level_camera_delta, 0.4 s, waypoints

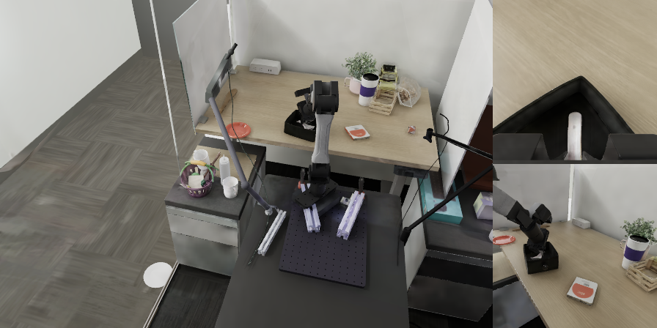R 272 1092 1567, -28 74 61, 91 0 42, 15. Camera 1354, -1 66 76, 100 1 0

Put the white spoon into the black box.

R496498500501497500485
